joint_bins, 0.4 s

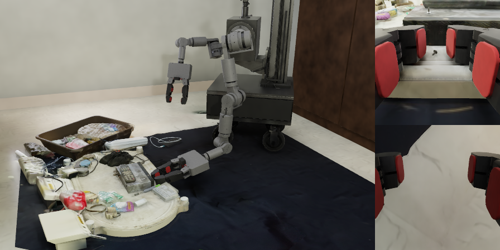R joints 158 -81 25 49 -107 78 -47, 574 -157 163, 5 30 -95, 99 -17 0, 106. L joints -78 -86 114 -17 -65 -77 4, 420 781 22, 75 63 -20, 64 -77 -5, 41. Torso joints 16. Base. Camera -176 2415 953, 23 -91 -34, -97 -25 0

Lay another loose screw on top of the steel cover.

128 128 128 128 128 128 128 255 128 128 128 128 128 128 128 93 128 128 128 128
